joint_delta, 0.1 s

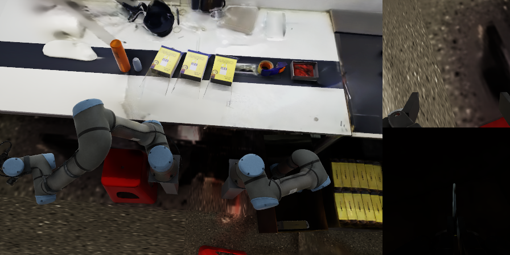R joints -157 -206 -71 -22 114 -152, 96 -514 -669, 20 56 -80, 97 -22 8, 6. L joints 24 -118 -100 -28 74 39, -99 943 111, 9 46 -88, 95 -31 -7, 88. Camera -328 45 1475, 37 3 -93, 8 -100 0

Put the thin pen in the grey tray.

R480590390519504489494
